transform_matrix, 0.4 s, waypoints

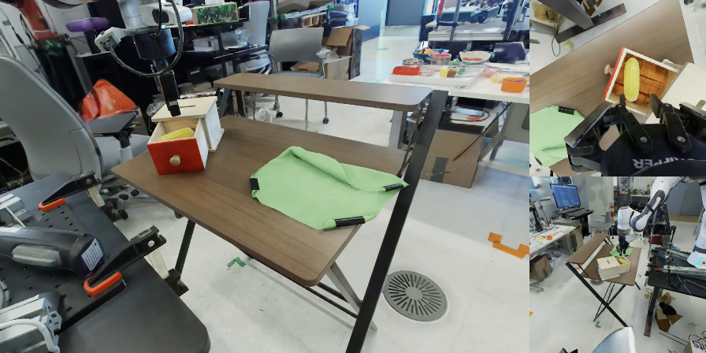R 566 177 149, 1 0 -100, 31 95 0, 44. Camera 295 -458 342, 54 66 -52, 73 -68 -10
matrix: -0.949 0.314 0.009 0.566 0.314 0.949 0.000 0.177 -0.008 0.003 -1.000 0.149; gripper: 0.044

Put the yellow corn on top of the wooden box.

matrix: -0.952 0.306 -0.004 0.571 0.306 0.952 0.005 0.179 0.005 0.004 -1.000 0.075
